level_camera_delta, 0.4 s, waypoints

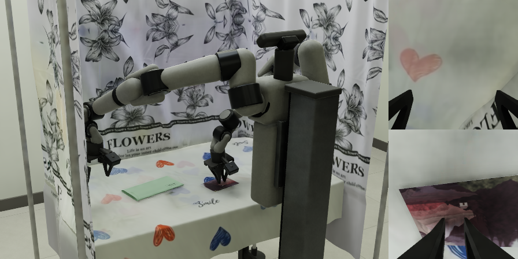R 106 809 1799, 13 98 11, -86 17 -48, 21. L -337 710 1603, 0 100 0, -65 0 -76, 89. Camera 824, 0 32 95, 100 0 0

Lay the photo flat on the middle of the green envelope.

R488500489499501500501 L500500500500500500501
